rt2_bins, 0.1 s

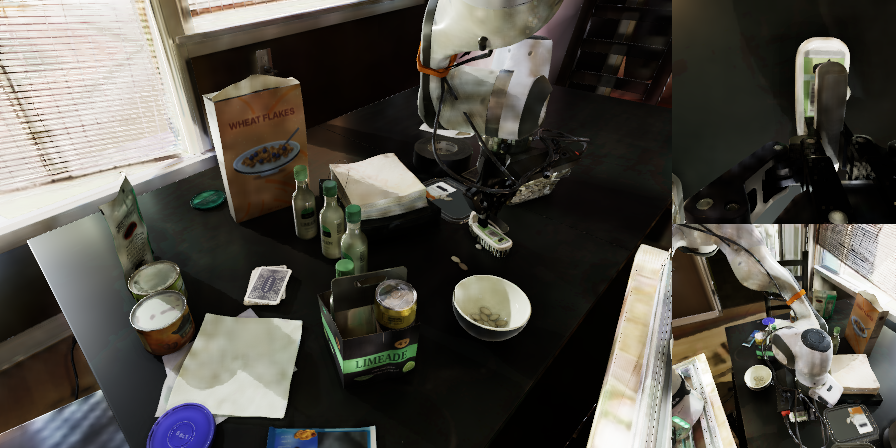R 376 -205 53, 0 -1 -100, 44 90 -1, 16. Camera 198 498 541, 51 -63 -59, -79 -61 -4

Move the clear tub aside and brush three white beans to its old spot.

0 130 131 128 128 128 128 254
